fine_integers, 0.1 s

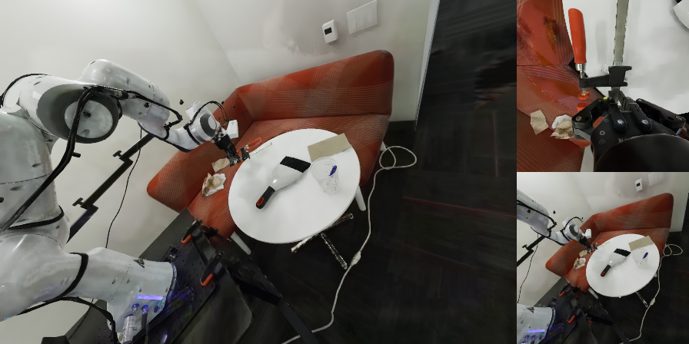R 556 253 61, 0 -1 -100, -58 -81 1, 20. Camera 367 -524 574, 22 73 -64, 63 -61 -48
55592,25250,6108,29838,-9592,70,1983

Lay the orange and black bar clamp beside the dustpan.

55879,25370,5850,29842,-9763,61,11
